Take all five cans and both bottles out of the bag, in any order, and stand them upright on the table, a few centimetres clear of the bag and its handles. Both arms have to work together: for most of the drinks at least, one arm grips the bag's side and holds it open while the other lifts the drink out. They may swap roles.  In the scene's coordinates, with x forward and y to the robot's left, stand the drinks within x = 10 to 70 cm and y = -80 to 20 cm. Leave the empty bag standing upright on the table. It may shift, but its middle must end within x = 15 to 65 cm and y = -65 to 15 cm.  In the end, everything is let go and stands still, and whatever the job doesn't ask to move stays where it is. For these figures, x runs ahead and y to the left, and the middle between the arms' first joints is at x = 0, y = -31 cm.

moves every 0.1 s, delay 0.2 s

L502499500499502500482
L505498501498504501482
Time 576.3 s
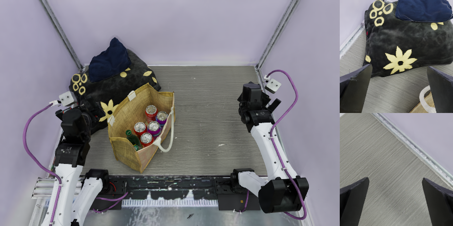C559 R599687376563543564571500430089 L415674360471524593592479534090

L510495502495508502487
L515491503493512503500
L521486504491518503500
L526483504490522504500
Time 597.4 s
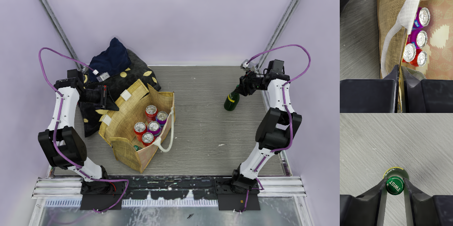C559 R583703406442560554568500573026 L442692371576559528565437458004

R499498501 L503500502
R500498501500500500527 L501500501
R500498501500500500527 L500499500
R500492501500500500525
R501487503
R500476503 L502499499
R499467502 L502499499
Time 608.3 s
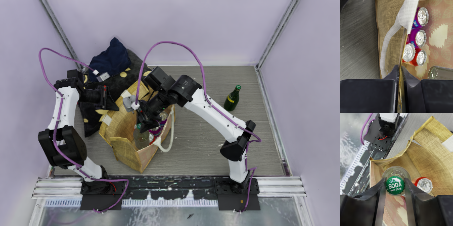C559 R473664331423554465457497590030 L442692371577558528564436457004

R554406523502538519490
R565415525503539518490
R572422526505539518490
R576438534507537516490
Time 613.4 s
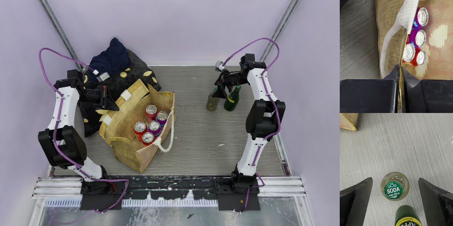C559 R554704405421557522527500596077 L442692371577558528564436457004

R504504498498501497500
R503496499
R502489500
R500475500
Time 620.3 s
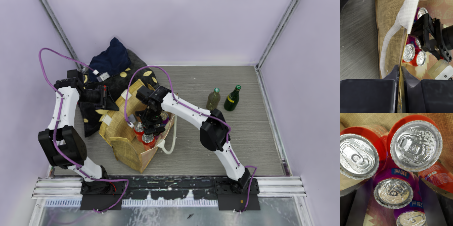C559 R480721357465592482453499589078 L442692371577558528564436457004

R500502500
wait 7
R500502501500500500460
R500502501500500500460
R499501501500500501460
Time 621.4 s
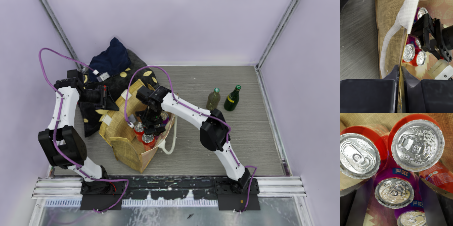C559 R480722357466592482453500588072 L442692371577558528564436457004

R498501501500500501460
R498501501500500501460
R498501501500500501460
R498495501
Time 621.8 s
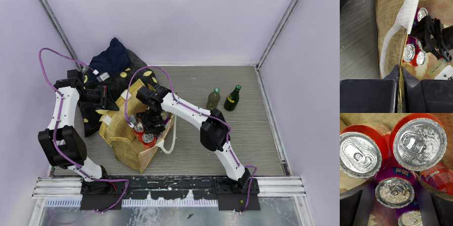C559 R480722357466592482453500588066 L442692371577558528564436457004

R498490500
R499479500
R498467501
R498451501503502505490
R499441500506503507490
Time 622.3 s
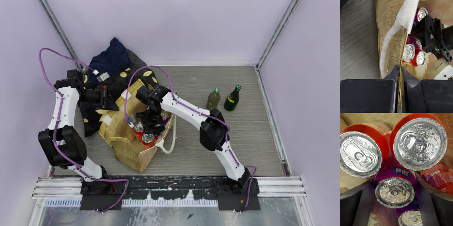C559 R481720357467593481453502588066 L442692371577558528564436457004

R499430501509506511490
R498416502512509515490
R498397506517513522490
R499381507521516528490
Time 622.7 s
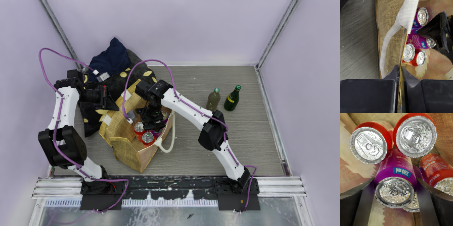C559 R481711357467593482455501590066 L442692371577558528564436457004

R508373510524518531490
R513371515525519533490
R522377523525520534490
R528384530524521534490
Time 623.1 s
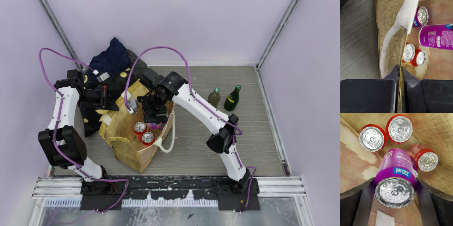C559 R484687357452588499468483593066 L442692371577558528564436457004

R539394540524522532490
R546400546523522530490
R552419552520522525490
R555435557517522522490
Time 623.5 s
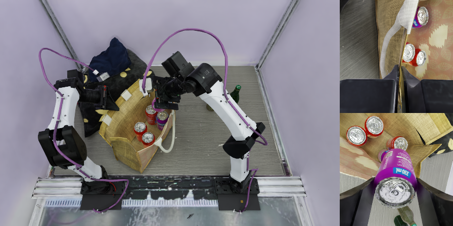C559 R495662363437574523492464593066 L442692371577558528564436457004

R550466559509519515490
R542491556502516509490
R529518548494512503490
R518542545488509499490
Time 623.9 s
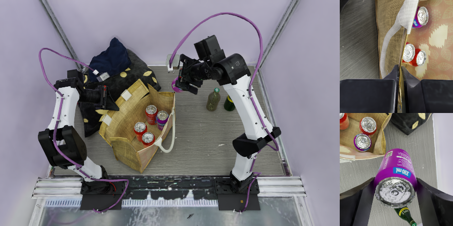C559 R516654380440568542519461590066 L442692371577558528564436457004

R510557542484507496490
R508561539484506496490
R507562536484505496490
R508564535485505495490
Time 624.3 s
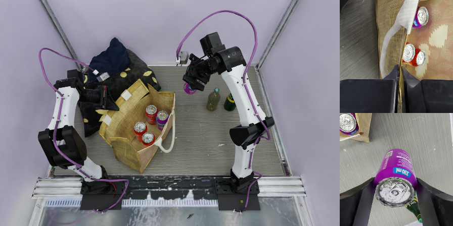C559 R526672391452581534528477593066 L442692371577558528564436457004

R505561531488504496490
R502555529492503497490
R499543525498502499490
R499538523501502500490
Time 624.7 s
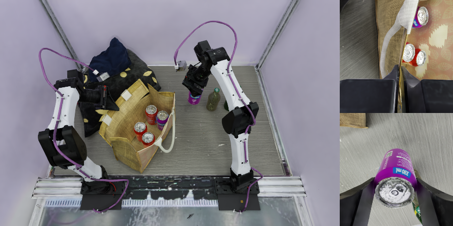C559 R530698397463592514532499595066 L442692371577558528564436457004

R498534522504502501490
R497530522506502502490
R497523522508501503490
R496515521509501503490
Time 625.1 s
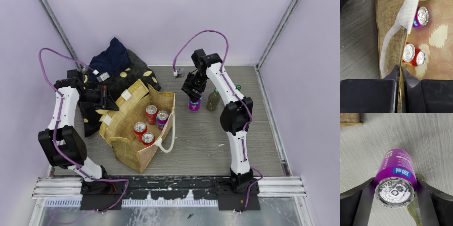C559 R531713398466594506533506594066 L442692371577558528564436457004

R496507521510501504490
R496502520510501504490
R496499518510501504490
R496501517509501504490
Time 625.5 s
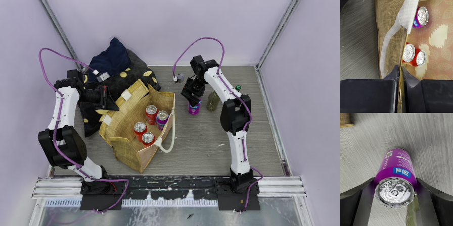C559 R531722399467594505533507594066 L442692371577558528564436457004

R496500518509501503490
R496500518508501503490
R496500518508501503490
R497500517507501503490
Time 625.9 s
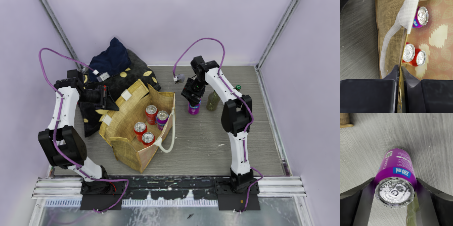C559 R531722399466594506533506594066 L442692371577558528564436457004

R497500516507501503490
R497500516507501503490
R497500515507501503490
R497500514506501502490
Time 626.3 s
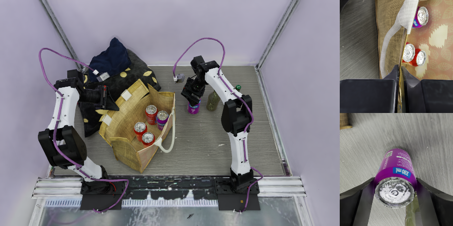C559 R531722400466594508534505594066 L442692371577558528564436457004

R497500513505501502490
R498500513505501502490
R498500513505501502490
R498500511505501502490
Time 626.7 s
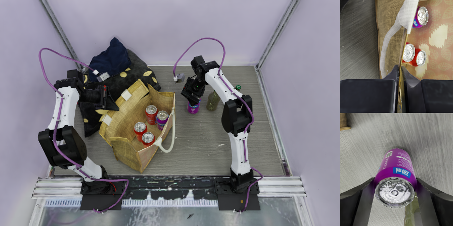C559 R531722400465593509534504594066 L442692371577558528564436457004

R499500508503500501490
R499500503
hold
hold
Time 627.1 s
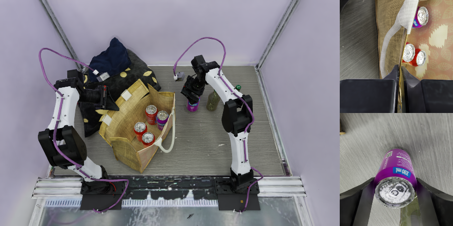C559 R530722403464592513534500594066 L442692371577558528564436457004

R500500501500500500514
R500500501500500500514
R500500501500500500513
hold
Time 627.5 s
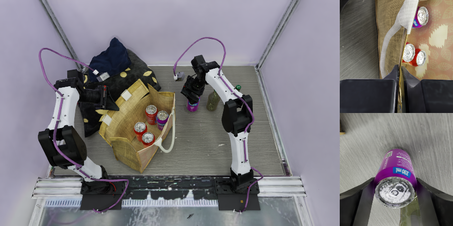C559 R530722403464592513534500594071 L442692371577558528564436457004

R501501497
R501501496
R501501496
R501494497
R501487497
R500473498
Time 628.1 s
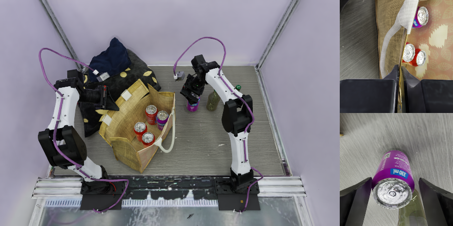C559 R530722404463592514535499594078 L442692371577558528564436457004

R500462497
R497449489501500501500
R496443480501501502500
R490435466501501504500
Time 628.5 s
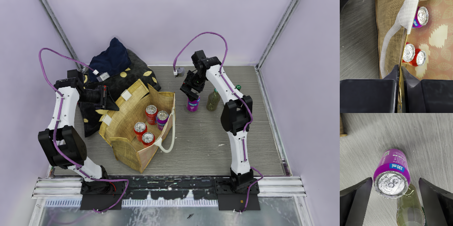C559 R530714406463592516535498594078 L442692371577558528564436457004

R484425457503502507500
R473415445506502510500
R465406437509502512500
R457410432510503513500
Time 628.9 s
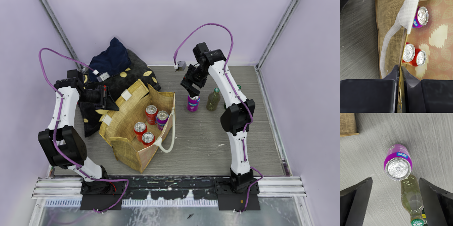C559 R528700401462591517536498593078 L442692371577558528564436457004

R452421432509504513500
R444449434505505509500
R438472439502506505500
R434502452499506499500
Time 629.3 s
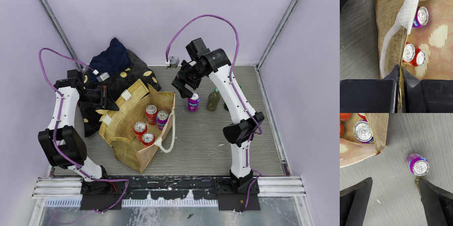C559 R514676382452584525536492593078 L442692371577558528564436457004

R434522464497507496500
R446542486496508494500
R455557501495509492500
R472558513496508493500
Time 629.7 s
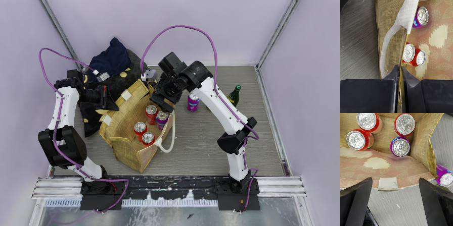C559 R494677364454586522534494594078 L442692371577558528564436457004

R483554516497507495500
R492543517499505498500
R495534516500504500500
R496523516501503502500
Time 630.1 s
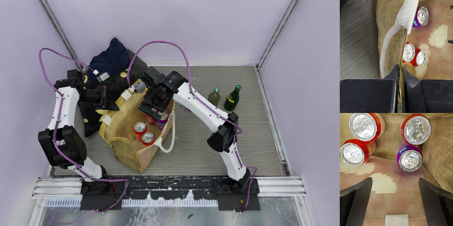C559 R487697365465592517538498592078 L442692371577558528564436457004

R497516515502503503500
R496509510502502503500
R495504505502501502500
R495499503502500502500
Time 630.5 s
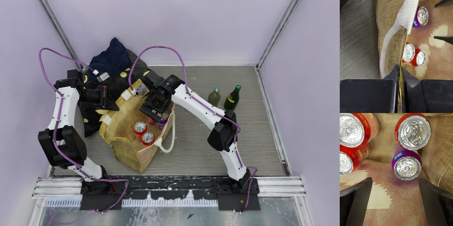C559 R487705368467593516540498591078 L442692371577558528564436457004

R496498503
R496498502
R496498502
R496499502
R497499501
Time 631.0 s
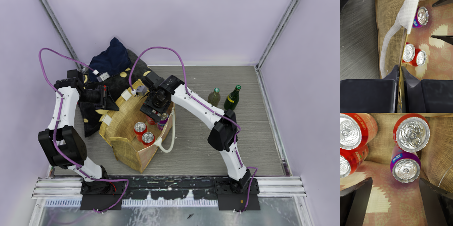C559 R487706369467593517541498591078 L442692371577558528564436457004

hold
hold
hold
hold
